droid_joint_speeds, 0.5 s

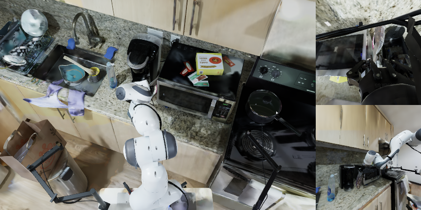R joints 17 5 -8 -122 -67 147 96, 673 35 226, 62 -42 -66, 57 82 0, 29. Camera -326 -6 1617, 53 0 -85, -1 -100 0

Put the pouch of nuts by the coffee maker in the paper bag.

[-0.02, 0.12, -0.04, 0.08, -0.04, 0.07, 0.03, 0.67]
